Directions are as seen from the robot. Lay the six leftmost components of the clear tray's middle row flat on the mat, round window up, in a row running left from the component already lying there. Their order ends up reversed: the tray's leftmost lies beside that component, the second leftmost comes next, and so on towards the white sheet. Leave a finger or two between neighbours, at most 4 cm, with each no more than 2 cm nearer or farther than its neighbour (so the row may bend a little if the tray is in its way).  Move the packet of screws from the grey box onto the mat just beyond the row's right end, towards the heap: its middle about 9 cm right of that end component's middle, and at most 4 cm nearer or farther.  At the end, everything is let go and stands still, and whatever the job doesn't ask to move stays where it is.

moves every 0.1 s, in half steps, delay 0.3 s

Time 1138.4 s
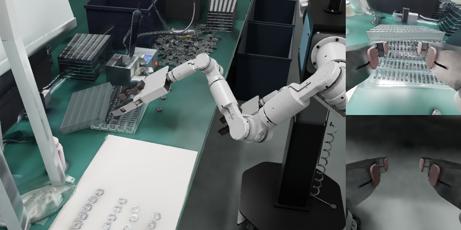C536 R577900771427567515520499598101e710772723 L441775646419557514514495599101e566747564 E500528

L500496500
L500492500
L500490498
L499490494
L499496496
L500502500
L500504500
hold
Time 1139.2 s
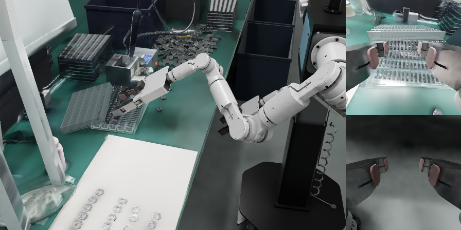C536 R577900771427567515520499598101e710772723 L441775645419557514514496599101e565747564 E500528

L500502500
L500504502
L500506502
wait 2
L500502500
hold
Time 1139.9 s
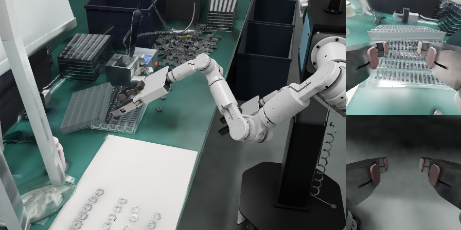C536 R577900771427567515520499598101e710772723 L441775645419557514514496599101e566747564 E500528

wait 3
L500502498
L497502496
L498502498
L498502500
L496502501
hold
L498502500
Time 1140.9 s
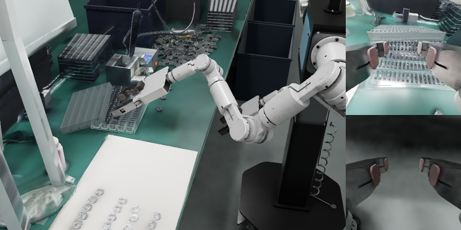C536 R577900771427567515520499598101e710772723 L440775646419556515515496599101e566748564 E500528

L498502500
L496502499
hold
L498502500
